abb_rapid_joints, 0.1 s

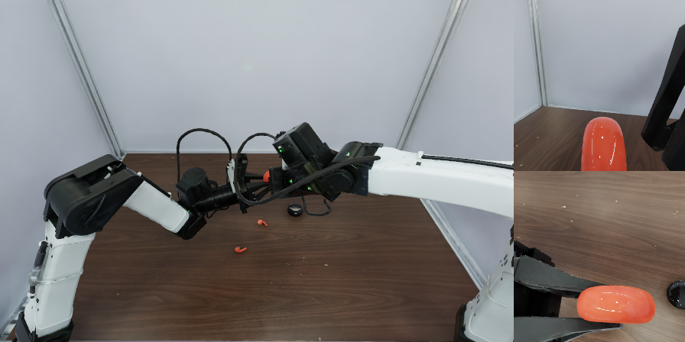R joints 56 97 83 -31 21 33, 310 -44 225, 67 35 -66, 32 -93 -17, 24. L joints -41 124 61 75 35 -6, 345 -27 195, 24 -96 17, -97 -24 -2, 20. Camera -169 2 654, 77 0 -63, 0 -100 0
T_ROB_R: MoveAbsJ [56.4,96.6,83.0,-31.3,20.9,33.2], vmax, fine, tool0;
T_ROB_R: g_MoveTo 24.3;
T_ROB_L: MoveAbsJ [-40.9,124.2,60.7,75.3,34.6,-5.7], vmax, fine, tool0;
T_ROB_L: g_MoveTo 19.9;

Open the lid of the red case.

T_ROB_R: MoveAbsJ [55.9,96.9,83.5,-29.3,22.9,34.2], vmax, fine, tool0;
T_ROB_R: g_MoveTo 15.6;
T_ROB_L: MoveAbsJ [-40.6,124.3,62.1,75.4,34.1,-6.8], vmax, fine, tool0;
T_ROB_L: g_MoveTo 9.8;
